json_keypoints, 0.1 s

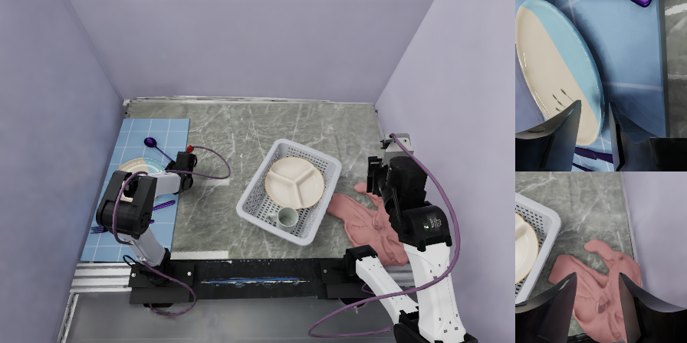R 194 -336 317, 85 -23 -47, -13 -96 25, 45. L 328 348 27, 52 51 -69, -21 -71 -68, 30. Camera -175 24 970, 50 -3 -86, -2 -100 2
{"right": {"points": [92.0, -308.5, 373.1, 198.5, -305.0, 309.0, 190.3, -367.9, 325.3]}, "left": {"points": [266.1, 287.3, 109.5, 322.7, 330.5, 9.6, 333.2, 366.0, 43.6]}}

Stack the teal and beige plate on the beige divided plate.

{"right": {"points": [92.3, -308.2, 373.4, 198.8, -304.7, 309.1, 190.5, -367.8, 325.5]}, "left": {"points": [264.7, 294.5, 101.9, 316.9, 334.8, -1.6, 329.0, 371.7, 31.5]}}
